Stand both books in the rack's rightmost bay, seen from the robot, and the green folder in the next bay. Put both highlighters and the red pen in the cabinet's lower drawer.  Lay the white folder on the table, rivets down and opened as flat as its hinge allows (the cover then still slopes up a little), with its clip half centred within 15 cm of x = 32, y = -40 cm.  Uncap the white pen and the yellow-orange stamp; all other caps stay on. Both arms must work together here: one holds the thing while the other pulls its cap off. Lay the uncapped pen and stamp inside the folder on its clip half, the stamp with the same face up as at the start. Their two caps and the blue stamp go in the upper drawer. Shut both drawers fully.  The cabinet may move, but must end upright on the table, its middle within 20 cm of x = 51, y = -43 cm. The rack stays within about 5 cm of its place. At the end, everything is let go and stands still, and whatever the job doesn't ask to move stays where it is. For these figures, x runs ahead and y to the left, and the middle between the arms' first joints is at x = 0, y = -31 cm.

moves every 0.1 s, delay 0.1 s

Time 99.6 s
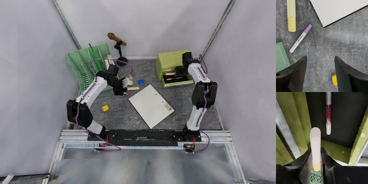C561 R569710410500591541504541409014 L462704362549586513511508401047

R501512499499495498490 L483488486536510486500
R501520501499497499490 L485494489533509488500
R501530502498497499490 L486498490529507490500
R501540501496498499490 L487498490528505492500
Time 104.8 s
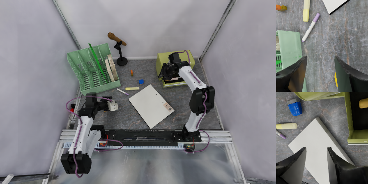C561 R535701394463582544589545491038 L447707348564557551511559420047

R444526491512451497500
R444528493512451497500
R444525496513451499505
R445522497514451500505
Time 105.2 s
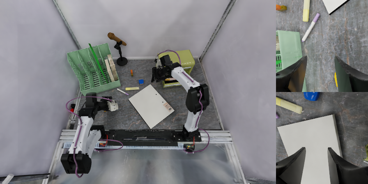C561 R521706390451580533586538535041 L447707348564557551511559420047

R447521498514452500506
R448524497513452500500
R451525496511455500500
R454528494510457499500
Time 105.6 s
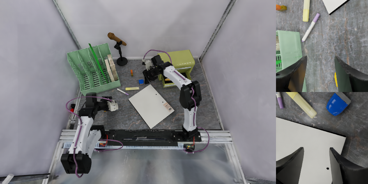C561 R508709391441578522563527573046 L447707348564557551511559420047

R459528492508461499500
R461528492508463499500
R463527492507466500505
R465527492507468500505
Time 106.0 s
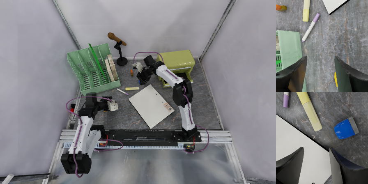C561 R497713393438577512535514593047 L447707348564557551511559420047

R467527491506471500505
R469526491505474500500
R469525491503477500500
R470525492502480501500
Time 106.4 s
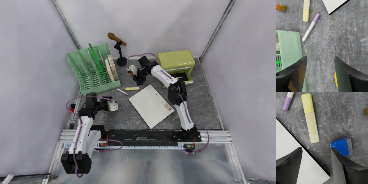C561 R490716394437578506511502599052 L447707348564557551511559420047

R477523490499486501500
R485522487496490501500
R489519487494493501500
R490518488494495501500
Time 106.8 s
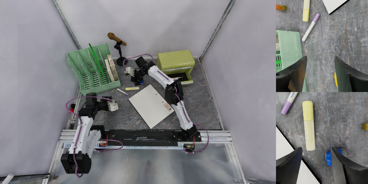C561 R485718395438578504500496600052 L447707348564557551511559420047

R490518488493495502500
R490519488493496502500
R491518489493496501500
R493512492495497501500
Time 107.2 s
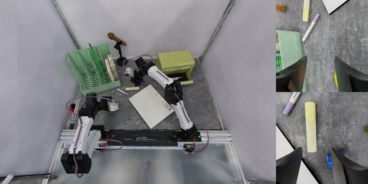C561 R484720394437578500498498600052 L447707348564557551511559420047

R496504495
R499497498
R500494501
R501495502
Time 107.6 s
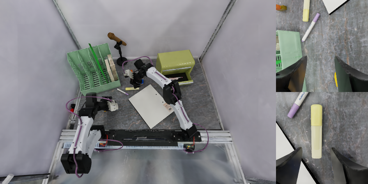C561 R483724391437577495496503600052 L447707348564557551511559420047

R501495502
R501495502
R501495502
R501495502
R501495502
R501496502
R501496502
R501497501
R498506503502501500500
R496515504503501500500
R495518504503502500500
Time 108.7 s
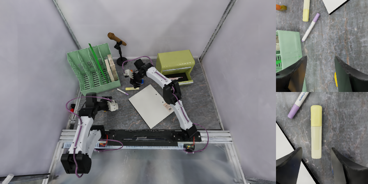C561 R483723392436577495495502600052 L447707348564557551511559420047

R497521502502502499500
R498518502
R498516501502501498500
R499515500
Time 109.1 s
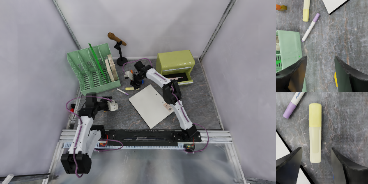C561 R483729392437577495496502600052 L447707348564557551511559420047

R499513500501501498500
R499516498
R500517497
R501519497499501498500
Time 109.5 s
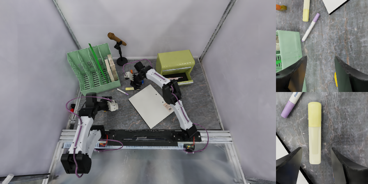C561 R483730392437577496496502600052 L447707348564557551511559420047

R500515498
R499510499
R499510499
R499510499
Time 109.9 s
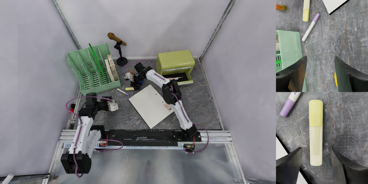C561 R483732391437578495496503600052 L447707348564557551511559420047

R499510499
R499510498500501498460
R500509498500501498460
R500508498500501498460
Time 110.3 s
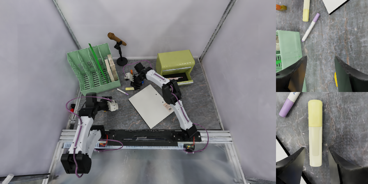C561 R483733391437578496496502600032 L447707348564557551511559420047

R500506499500501498479
R500506499500500498479
R501505499499500498479
R502506498
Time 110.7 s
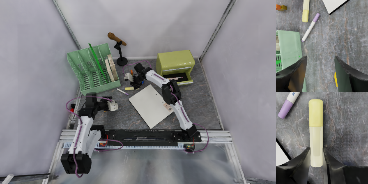C561 R482733391437578497496501600022 L447707348564557551511559420047

R502505498
R502505498
R502505498
R502505498
R502505498
R502505498
R502505498
R502504499
R502504499
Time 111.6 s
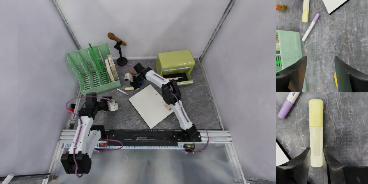C561 R482733391438578497496501600022 L447707348564557551511559420047

R501504499
R501504499
R501503500
R501503500
R501503500
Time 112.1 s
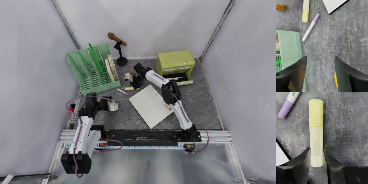C561 R482733391438578497496502600022 L447707348564557551511559420047

R501503500
R501503500
R501503499
R501503499
R507487492494505497490
R514470485489509494490
R521456487484519492490
R525443492483527492490
R528442498484534493490
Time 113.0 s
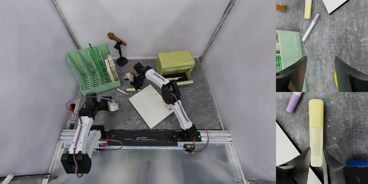C561 R486731387444583492506513599022 L447707348564557551511559420047

R531448497484538492490
R538456497483541491490
R538454499485543490490
R535448502490543491490
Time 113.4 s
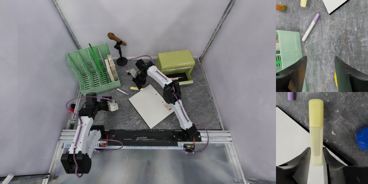C561 R495724385454588492540529587022 L447707348564557551511559420047

R533445503493544491490
R534447503495544491490
R535444504497545490490
R536441507501545491490
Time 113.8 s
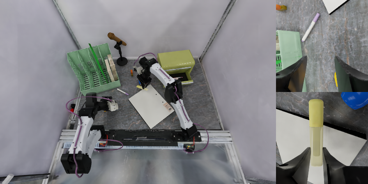C561 R505721384467594495575530559022 L447707348564557551511559420047

R536438509504546491490
R538442508506546490490
R539442509509546490490
R541443509512546490490
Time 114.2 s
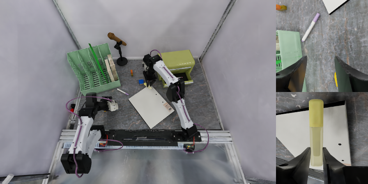C561 R515715386482598500596518523022 L447707348564557551511559420047

R543443510515546491490
R546448510516547491490
R548454511517547491490
R549461515518547492490
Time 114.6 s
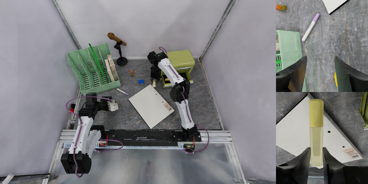C561 R526708387498600510598504483022 L447707348564557551511559420047

R549466519520547492490
R550470524522546493490
R550472528524545494490
R549474532526542495490
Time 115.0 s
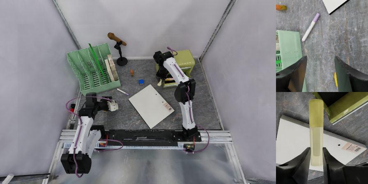C561 R540708389516598512583494445022 L447707348564557551511559420047

R549477534527540496490
R546477534529536497490
R543475534530532497490
R540472535531529498490
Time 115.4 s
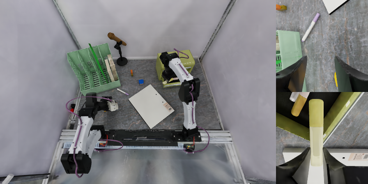C561 R553712394529595514558495419022 L447707348564557551511559420047

R539470537532526498490
R537470536532523498490
R537470535532521498490
R534469530529517498490
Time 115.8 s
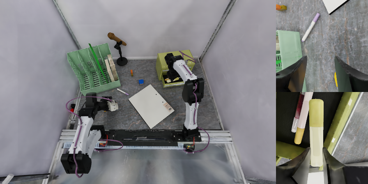C561 R564716399536591520538505408022 L447707348564557551511559420047

R532468525526515498490
R522463525524510498490
R514460526523506499490
R511468526521504499490
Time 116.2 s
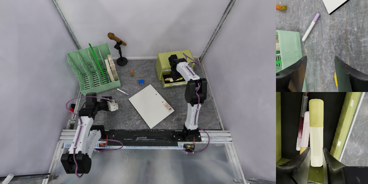C561 R571718402541588525527514405022 L447707348564557551511559420047

R514478524519503499490
R516487522516503499490
R518491523515503499490
R518494522514502498490
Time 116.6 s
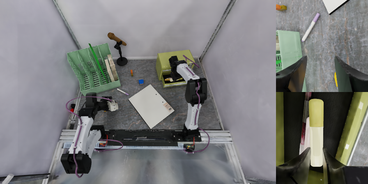C561 R572722405541587528525519405022 L447707348564557551511559420047

R518501518511502498490
R514496515509501498490
R511489515509501498490
R509487512507501498490
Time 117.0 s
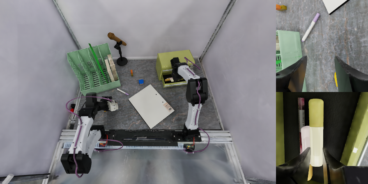C561 R575726407541586531524523406022 L447707348564557551511559420047

R508486510507501498490
R508486509507501498490
R508486509507501498490
R507486508506501498490
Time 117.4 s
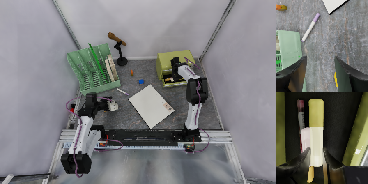C561 R576726408542585532524524406022 L447707348564557551511559420047

R505486506505500499490
R503487504504500499490
R501487503504500499490
R500488503503500499490
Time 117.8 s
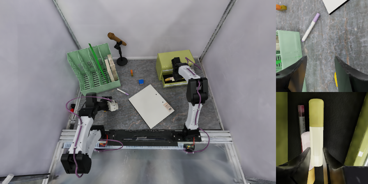C561 R577726409543584534524525406022 L447707348564557551511559420047

R500488502
R499491502
R499494501
R499497501
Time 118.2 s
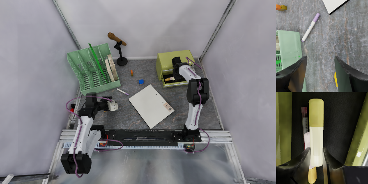C561 R578724409543583535524527407022 L447707348564557551511559420047

R499498501
hold
hold
hold
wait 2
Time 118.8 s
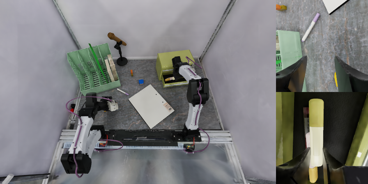C561 R578723410543583536524528407022 L447707348564557551511559420047

R500501498
R500502498
R500502498
hold
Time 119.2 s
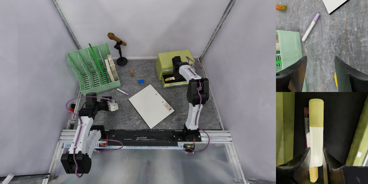C561 R578723410543583536524528407022 L447707348564557551511559420047

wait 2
R500502500500500500515
R500502500500500500515
R500502500500500500514
hold
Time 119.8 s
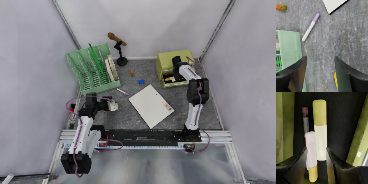C561 R578723410543583536524528407035 L447707348564557551511559420047

R501504493497501500500
R502506487494501500500
R494486491499503502500
R486465497505504504500
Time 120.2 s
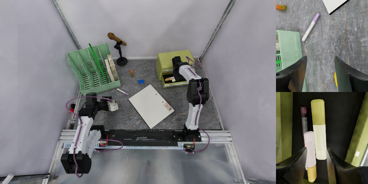C561 R578723409544583534524526406035 L447707348564557551511559420047

R482445500516509510500
R481431502527512515500
R486442494531516521493
R491462488532518525493
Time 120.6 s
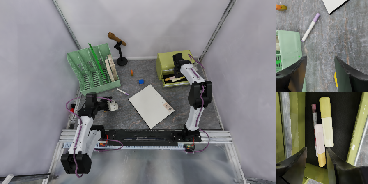C561 R576708408542580543515541410035 L447707348564557551511559420047

R496484487532518529491
R498494489533517531495
R501495488534513529491
R502489489536510526494
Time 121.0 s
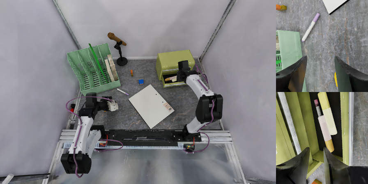C561 R576703397535574557489564424025 L447707348564557551511559420047

R499492484532499515490
R498499479527490505493
R494502484520480491492
R491501491515473480500
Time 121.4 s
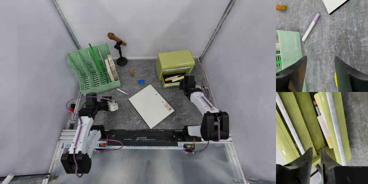C561 R579705386529562572478578442014 L447707348564557551511559420047

R488496501511468472500
R488497503509466468500
R489500502507465466500
R488502501506465464500
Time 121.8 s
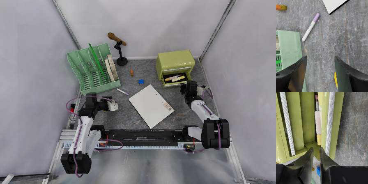C561 R579707382523551583512583446011 L447707348564557551511559420047

R488504501506465463500
R488504501507465463500
R490505502507466462500
R491505502508466462500
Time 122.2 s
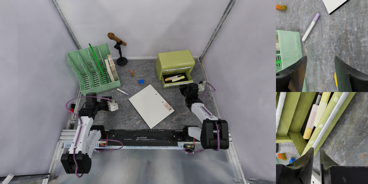C561 R578710381514544589553572456011 L447707348564557551511559420047

R491504505509468463495
R493507506508469463495
R494509507508472465500
R494509508508473466500
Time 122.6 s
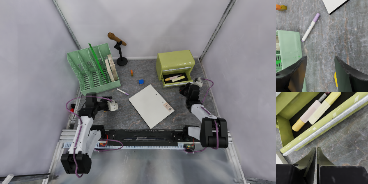C561 R578713381504538592583549476003 L447707348564557551511559420047

R494509510509475468500
R494508511509477470500
R495506513511480473496
R495504515512482476500
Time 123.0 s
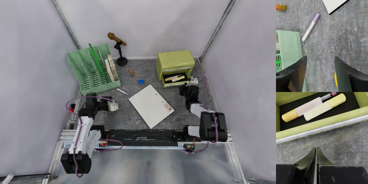C561 R578717382497536593597523495002 L447707348564557551511559420047

R494517515508484482500
R493531514502487488500
R493519513504490493500
R494498512509493496500
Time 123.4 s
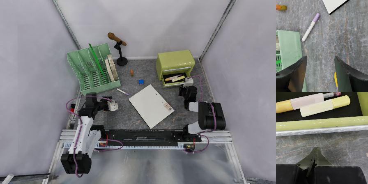C561 R578726385493537592600506505000 L447707348564557551511559420047

R491482528516494499500
R488483541517495501500
R486491552515495502500
R485491557516495502500
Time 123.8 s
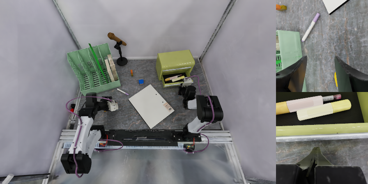C561 R579728391492533594600503507000 L447707348564557551511559420047

R483486559518495502500
R484482560519496503500
R484484559518496503500
R484487556516496503500
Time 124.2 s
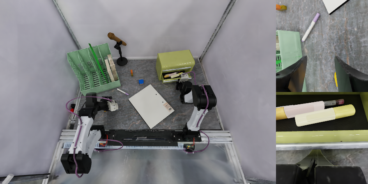C561 R577730407491526596600502509000 L447707348564557551511559420047

R485488545513496503500
R487488535511497503500
R487486527509497503500
R487486526509497503500
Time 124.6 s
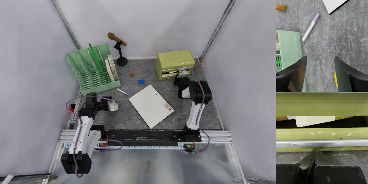C561 R575730419490519598600502510000 L447707348564557551511559420047

R487489521507496502500
R488492513506496502500
R489495507505496502500
R489495506504496502500
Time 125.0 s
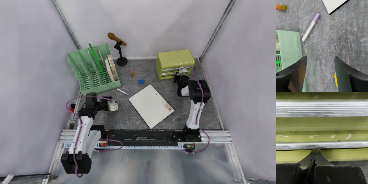C561 R575728423491516598600502509000 L447707348564557551511559420047

R489495506504496502500
R489495506504496502500
R489495506504496502500
R491495505504497502500
R492494503504497502500
